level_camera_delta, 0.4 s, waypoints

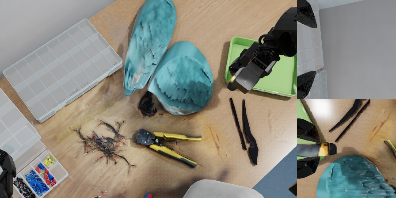R 275 1010 486, -14 99 10, -78 -17 61, 33. L -427 895 215, -52 26 82, 84 0 54, 92. Camera 1126, 0 92 38, 100 0 0

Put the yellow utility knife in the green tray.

R532500579505560504467
